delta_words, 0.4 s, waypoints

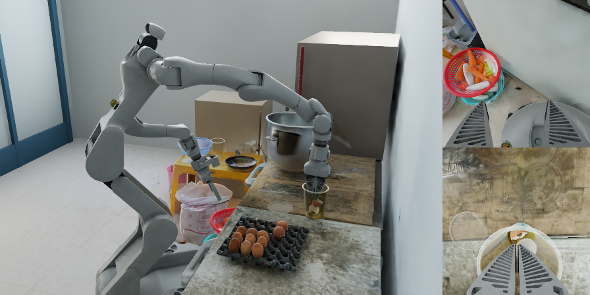R 386 821 1627, -4 100 -1, 93 4 -37, 3. L -28 1033 2101, 40 91 8, 28 -4 -96, 119. Base. Camera 904, 0 34 94, 100 0 0

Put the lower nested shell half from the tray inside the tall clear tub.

R right 1 down 6 close 1 B500500500
